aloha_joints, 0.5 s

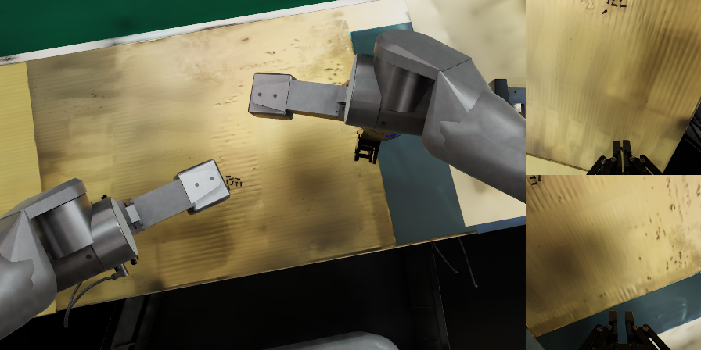R joints 81 27 -112 -70 44 55 34, 490 -175 49, 8 -6 -100, 92 -38 9, 10. L joints -93 26 132 -91 -73 48 -8, 424 153 35, 11 2 -99, -96 -26 -11, 2. Camera 298 -6 968, 17 -3 -98, -19 -98 0
[-1.624, 0.446, 2.300, -1.581, -1.268, 0.839, -0.145, 0.03, 1.409, 0.479, -1.948, -1.229, 0.763, 0.956, 0.599, 0.14]

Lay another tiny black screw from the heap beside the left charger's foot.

[-1.738, 0.679, 2.543, -1.788, -0.641, 0.588, -0.374, 0.00, 1.227, 0.165, -1.712, -0.975, 0.918, 1.129, 0.393, 0.13]
